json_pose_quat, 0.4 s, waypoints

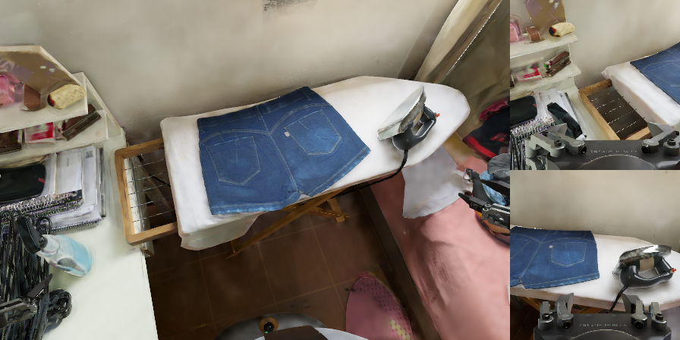R 312 -451 231, 75 30 -59, 33 -94 -5, 64. L 304 446 236, 76 -32 -57, -39 -92 0, 103. Camera 124 44 891, 42 -7 -90, -17 -99 0
{"right": {"position": [0.312, -0.451, 0.231], "rotation": [0.099, -0.880, -0.139, -0.443], "gripper": 0.064}, "left": {"position": [0.304, 0.446, 0.236], "rotation": [0.091, 0.869, -0.176, 0.453], "gripper": 0.103}}

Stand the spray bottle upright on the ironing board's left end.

{"right": {"position": [0.331, -0.458, 0.216], "rotation": [0.100, -0.890, -0.083, -0.437], "gripper": 0.042}, "left": {"position": [0.304, 0.451, 0.228], "rotation": [0.087, 0.870, -0.166, 0.456]}}
